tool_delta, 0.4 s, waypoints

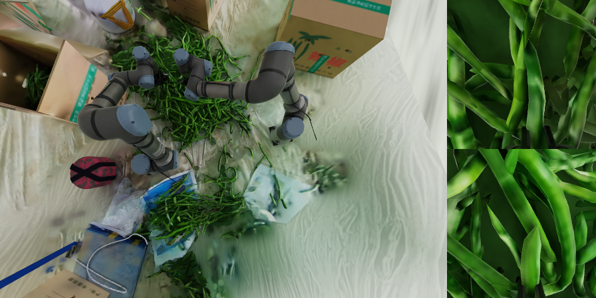R -216 1078 533, -1 100 0, 96 1 28, 11. L -425 1087 554, 0 100 0, -96 0 -28, 14. Camera 1154, 0 100 8, 100 0 0

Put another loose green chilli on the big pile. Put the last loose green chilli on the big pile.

R499501503500500500499 L501500504500500500499
